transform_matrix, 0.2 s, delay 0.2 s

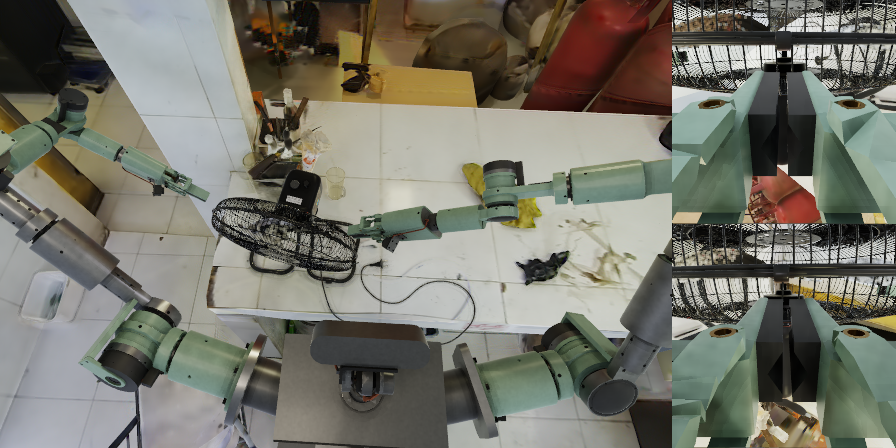R 306 14 424, 16 77 -61, -2 62 78, 3. L 407 415 390, -20 -86 -48, 29 41 -86, 4. Camera -114 37 1235, 47 3 -88, 6 -100 0
right matrix: -0.987 -0.017 0.160 0.306 0.115 0.622 0.775 0.014 -0.112 0.783 -0.612 0.424; gripper: 0.003
left matrix: -0.937 0.288 -0.200 0.407 0.309 0.412 -0.857 0.415 -0.164 -0.865 -0.475 0.390; gripper: 0.004

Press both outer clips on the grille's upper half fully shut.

right matrix: -0.987 -0.015 0.159 0.302 0.115 0.618 0.777 0.002 -0.110 0.786 -0.609 0.432; gripper: 0.039
left matrix: -0.936 0.289 -0.200 0.409 0.310 0.411 -0.857 0.429 -0.165 -0.864 -0.475 0.397; gripper: 0.039
